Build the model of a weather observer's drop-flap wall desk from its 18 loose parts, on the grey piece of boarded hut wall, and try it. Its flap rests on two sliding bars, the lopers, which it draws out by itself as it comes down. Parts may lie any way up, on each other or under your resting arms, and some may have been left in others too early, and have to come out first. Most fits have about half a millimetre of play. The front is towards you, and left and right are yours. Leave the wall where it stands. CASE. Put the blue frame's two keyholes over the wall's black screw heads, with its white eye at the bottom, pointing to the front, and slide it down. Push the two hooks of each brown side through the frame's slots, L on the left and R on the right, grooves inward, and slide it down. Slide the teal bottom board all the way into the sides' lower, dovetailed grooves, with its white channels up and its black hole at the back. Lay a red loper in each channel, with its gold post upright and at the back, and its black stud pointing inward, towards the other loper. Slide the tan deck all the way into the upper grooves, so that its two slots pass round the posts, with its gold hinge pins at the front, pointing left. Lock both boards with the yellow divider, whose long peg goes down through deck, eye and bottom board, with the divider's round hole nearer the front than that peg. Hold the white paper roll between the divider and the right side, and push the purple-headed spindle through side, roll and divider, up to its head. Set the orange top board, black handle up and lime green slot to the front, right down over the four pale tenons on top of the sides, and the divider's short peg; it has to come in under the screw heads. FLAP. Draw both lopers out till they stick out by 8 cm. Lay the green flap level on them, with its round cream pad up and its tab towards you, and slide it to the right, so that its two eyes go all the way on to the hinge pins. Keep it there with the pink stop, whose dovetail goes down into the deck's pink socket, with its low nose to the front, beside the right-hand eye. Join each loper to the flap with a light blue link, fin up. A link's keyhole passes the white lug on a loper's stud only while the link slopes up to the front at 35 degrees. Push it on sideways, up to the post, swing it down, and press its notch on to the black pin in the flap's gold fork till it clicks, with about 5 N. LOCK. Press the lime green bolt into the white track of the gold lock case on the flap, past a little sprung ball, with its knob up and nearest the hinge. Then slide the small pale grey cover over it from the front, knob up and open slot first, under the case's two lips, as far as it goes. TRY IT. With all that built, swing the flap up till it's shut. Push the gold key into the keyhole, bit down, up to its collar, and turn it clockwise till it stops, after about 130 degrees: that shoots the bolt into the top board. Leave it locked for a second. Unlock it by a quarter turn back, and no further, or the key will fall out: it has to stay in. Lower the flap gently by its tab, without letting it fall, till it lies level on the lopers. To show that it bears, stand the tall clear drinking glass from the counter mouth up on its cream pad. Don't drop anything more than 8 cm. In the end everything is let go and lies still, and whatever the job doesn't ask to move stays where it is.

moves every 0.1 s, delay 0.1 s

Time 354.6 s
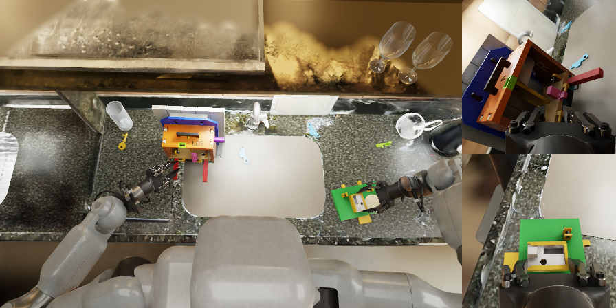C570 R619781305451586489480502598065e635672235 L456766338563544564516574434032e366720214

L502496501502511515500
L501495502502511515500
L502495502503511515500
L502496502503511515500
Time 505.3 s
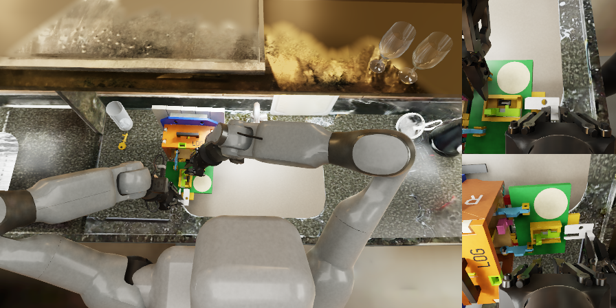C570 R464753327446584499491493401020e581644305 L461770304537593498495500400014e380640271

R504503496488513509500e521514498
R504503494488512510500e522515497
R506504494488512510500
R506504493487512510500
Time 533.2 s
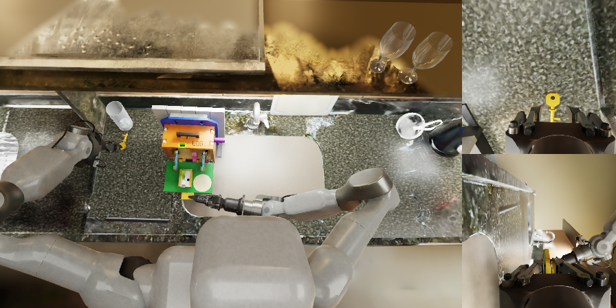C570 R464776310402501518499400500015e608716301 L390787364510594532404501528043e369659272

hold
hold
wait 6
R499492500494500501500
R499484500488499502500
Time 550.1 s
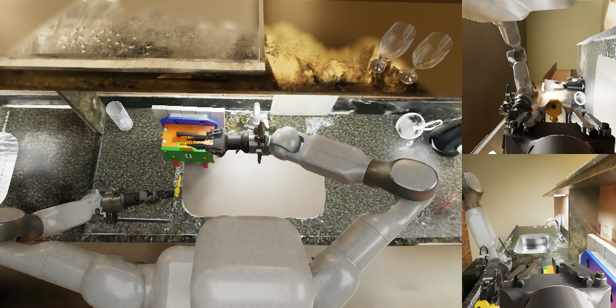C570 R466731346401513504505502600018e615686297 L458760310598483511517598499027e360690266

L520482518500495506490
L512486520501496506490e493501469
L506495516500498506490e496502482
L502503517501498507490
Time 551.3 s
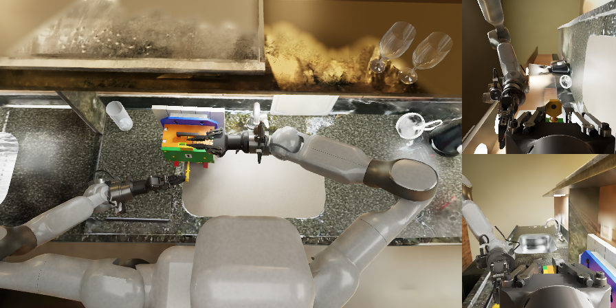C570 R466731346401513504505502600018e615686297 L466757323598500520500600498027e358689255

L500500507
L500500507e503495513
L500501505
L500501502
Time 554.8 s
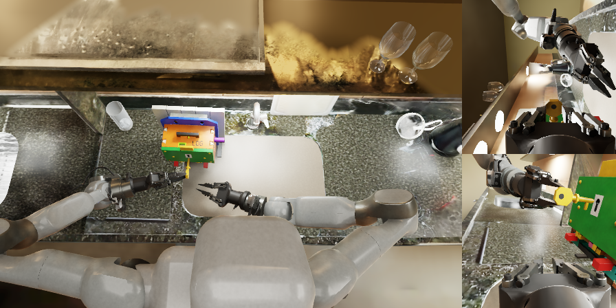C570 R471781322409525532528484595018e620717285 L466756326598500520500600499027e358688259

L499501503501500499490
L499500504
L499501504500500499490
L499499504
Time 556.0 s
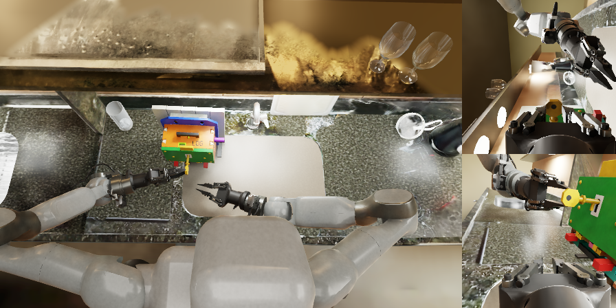C570 R471781322408525532528484595018e620718285 L465757329598498521502600499027e360687265

L501499503
L501500503
L500500503
L500499503
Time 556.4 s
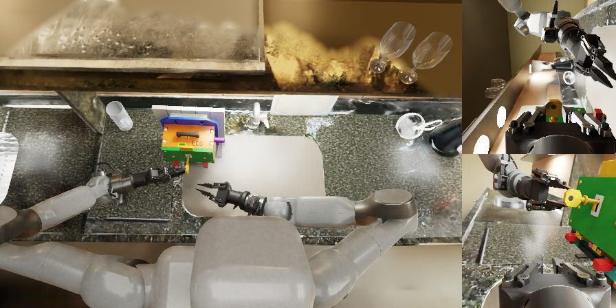C570 R471781322408525532528484595018e620718285 L465757330598498520502600499027e360686266

L500499503
L500499503
L500499504
L500499504
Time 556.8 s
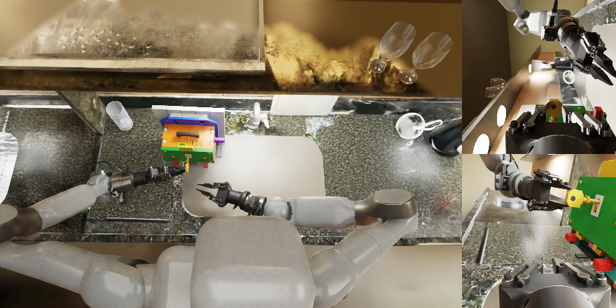C570 R471781322408525532528484595018e620718285 L465757331598498521502600499027e361686267

L500500503
L500499503
L500499504
L500499505
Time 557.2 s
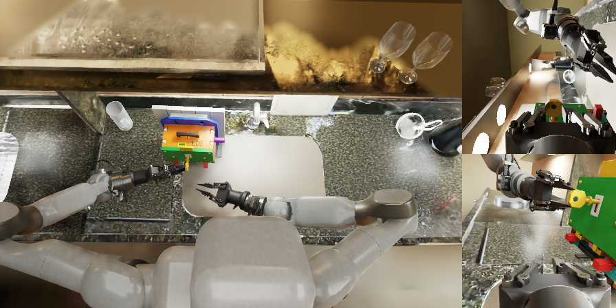C570 R471781322408525532528484595018e620718285 L465757333598498521502600499027e361686269

L500499506
L500500505
L500500504
L500499505
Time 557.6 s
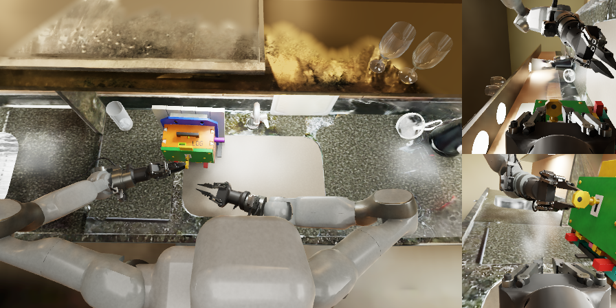C570 R471781322408525532528484595018e620718285 L465757334598498521502600499027e362686271

L501499504
L501499503
L500499503
L500499503
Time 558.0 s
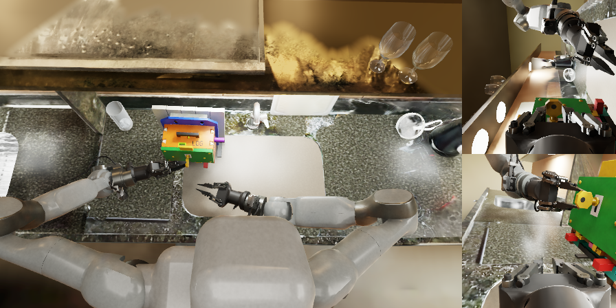C570 R471781322408525532528484595018e620718285 L465757336598498521502600499027e362686272

L500499503
hold
hold
hold
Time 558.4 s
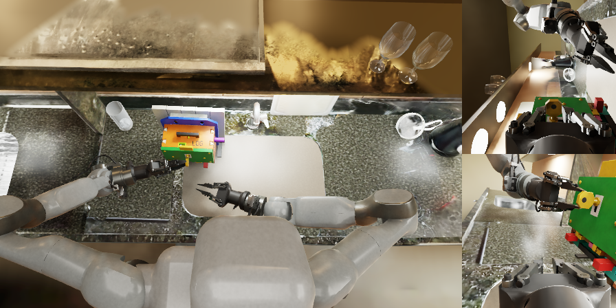C570 R471781322408525532528484595018e620718285 L465757337598498520502600499028e362685272

hold
L501499501502500507490
L501500501503500515490
L500498501503500518490
L501497501502500518490
L501497501502500518490
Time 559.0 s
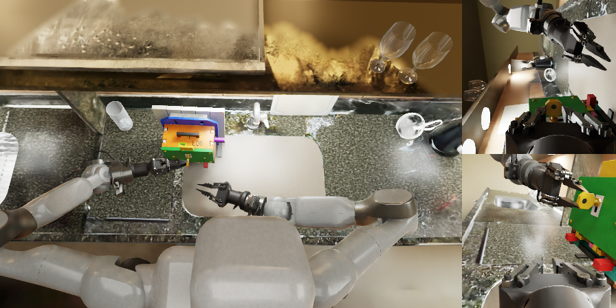C570 R471781322408525532528484595018e620718285 L465757337596518520482598501028e359683262

L501497501502500518490
L501497501503500518490e498493484
L500497501503500518490e501484493
L500497501502500519490
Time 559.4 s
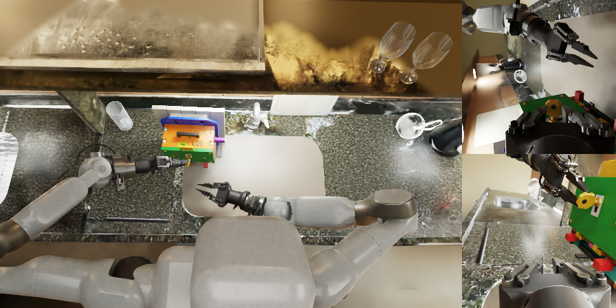C570 R471781322408525532528484595018e620718285 L465757337588543520456590502028e358682253

L501497501502500518490
L501498501503500518490
L501498501503500518490e516454517
L501498501502501519490e521449520
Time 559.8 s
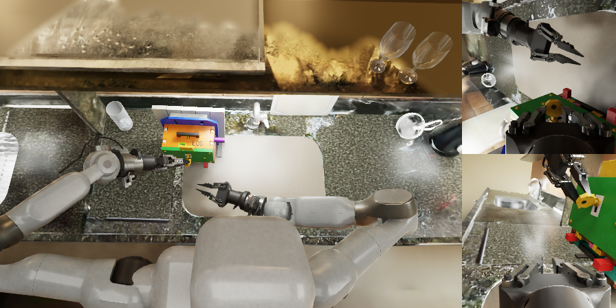C570 R471781322408525532528484595018e620718285 L465757336573565521433575503028e361670256

L500498501502501519490
L500498501502501518490
L500499501502500518490
L500499501503500519490
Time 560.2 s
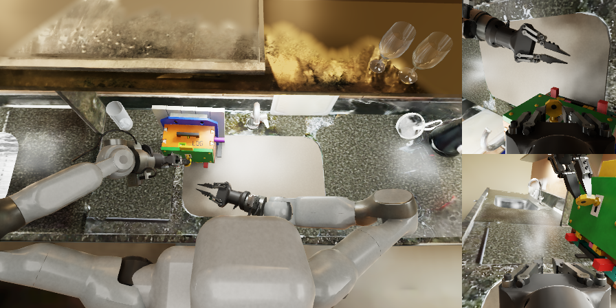C570 R471781322408525532528484595018e620718285 L465757337553582521416554504028e371651265

L500500501503501519490
L500500501502501519490
L500500501502501519490
L500499501502501519490
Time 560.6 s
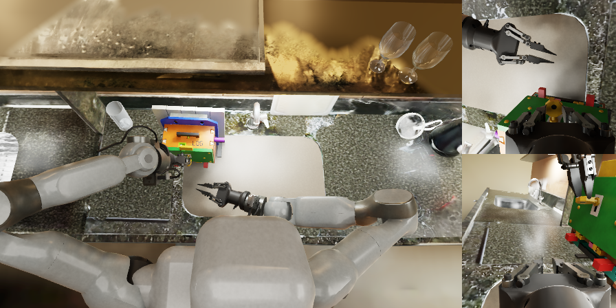C570 R471781322408525532528484595018e620718285 L464757337529593523404529505028e387635274

L500499501502501518490
L500499502502501518490
L500500502502500519490
L501499503502500519490
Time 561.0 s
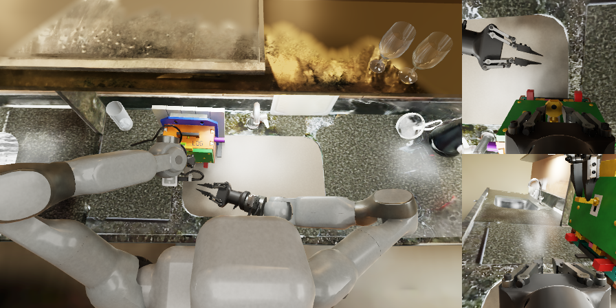C570 R471781322408525532528484595018e620718285 L464757336503597524400502505028e407624282

L501499503501501518490
L500499503501501518490e537504523
L500499503502501519490e532511527
L502500502502500518490
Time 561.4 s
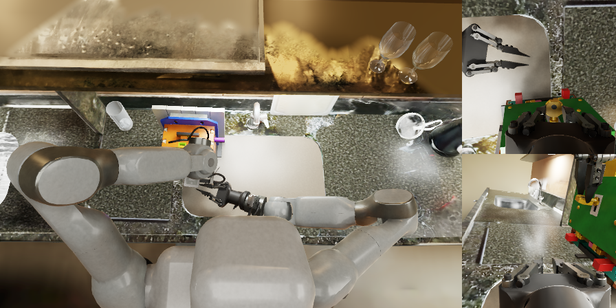C570 R471781322408525532528484595018e620718285 L464756336477594525403475506028e427622290

L502500502502500518490
L501499503501501514490e524516522
L501499503501501510490e505520524
L501500502501500506490
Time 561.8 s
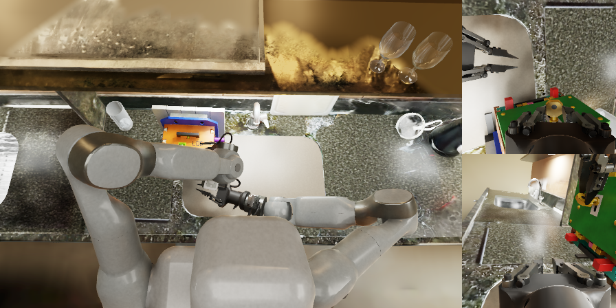C570 R471781322408525532528484595018e620718285 L464756336456586527412453506028e440626299

L501500502501500505490
L500499502501500505490e499515515
L500499502501500505490e496517517
L500501501501500504490
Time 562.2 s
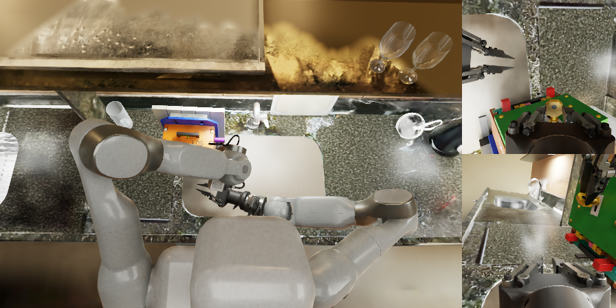C570 R471781322408525532528484595018e620718285 L464756337449582527416446506028e442631304

L500500502501500505490
L500499502501500505490
L499499502501500505490e506508507
L499499502501500505490e503512510
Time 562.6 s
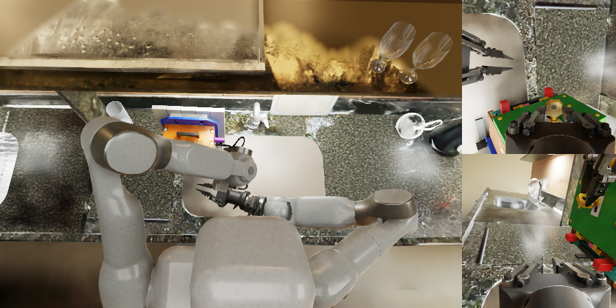C570 R471781322409525532528484595018e620718285 L464756337444578527420440505028e445635307

L500500502501500505490
L500500502501500505490
L500500502500500505490
hold
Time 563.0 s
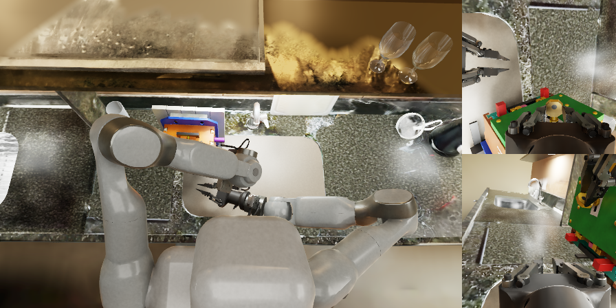C570 R471781322409525532528484595018e620718285 L464756337438574527424435505028e446640312

hold
hold
hold
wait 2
L500499501501500500514
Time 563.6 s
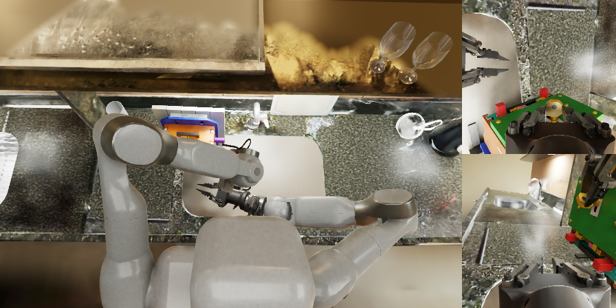C570 R471781322409525532528484595018e620718285 L464756337437573527425434505028e446642313

L500500500500500500513
L499501499500500495509
L499502499499500490500
L497501499499500488500e475484487
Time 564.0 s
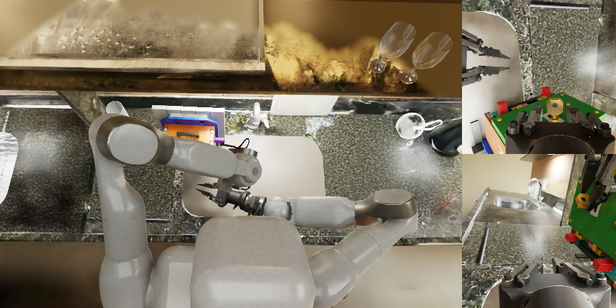C570 R471781322409525532528484595018e620718285 L464757337441576528422437505039e443641312

L498502499499500488500e476484486
L495501499500500490500
L495502499500500490500
L496501498499500494500
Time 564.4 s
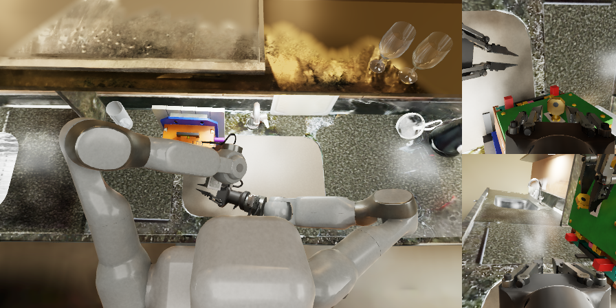C570 R471781322409525532528484595018e620718285 L464758338455585528412452506039e432637308

L497500498
L499500499500500500478
L499500499500499500477
L499500499500499500485
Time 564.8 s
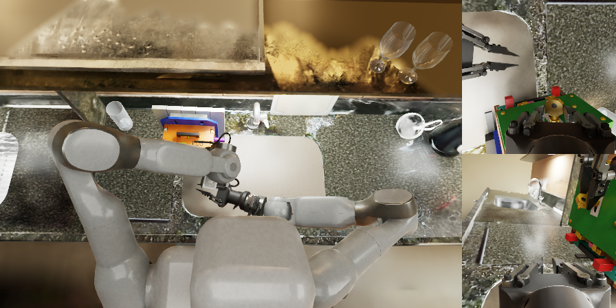C570 R471781322409525532528484595018e620718285 L464758338458586528411455506030e428637307

L499500499500500500489
L499500499500500500489
L500500499500500500489
hold
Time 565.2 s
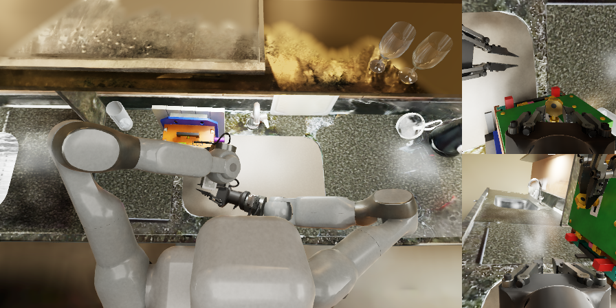C570 R471781322409525532528484595018e620718285 L464758337458586528411455506028e428637307

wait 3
L500500502500500502490
L500500503499500504490
L500500503500500505490
L500500502501500505490
L499500502501500505490
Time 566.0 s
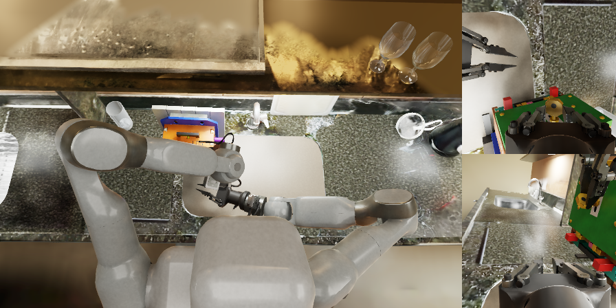C570 R471781322409525532528484595018e620718285 L464758338454584527413450506028e432637308

L499500503500500505490
L500500500500500500490
L500500500500500500490
hold
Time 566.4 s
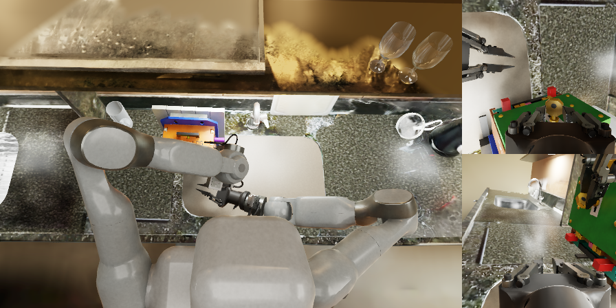C570 R471781322409525532528484595018e620718285 L464758338451583527415447506028e435637309

hold
hold
hold
hold
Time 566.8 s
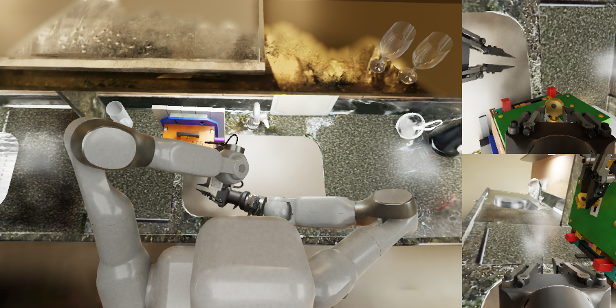C570 R471781322409525532528484595018e620718285 L464758338450582527415447506028e435637309

hold
hold
hold
hold
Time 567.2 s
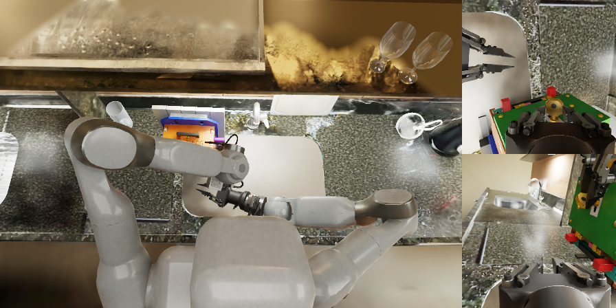C570 R471781322409525532528484595018e620718285 L464758338450582527415447506028e435637309

hold
hold
hold
hold
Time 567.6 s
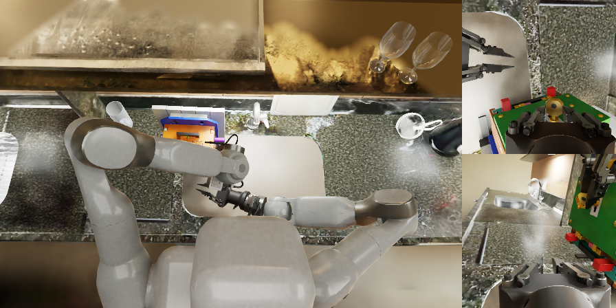C570 R471781322409525532528484595018e620718285 L464758338450582527416447506028e435637309

hold
hold
hold
L501500502499500493490
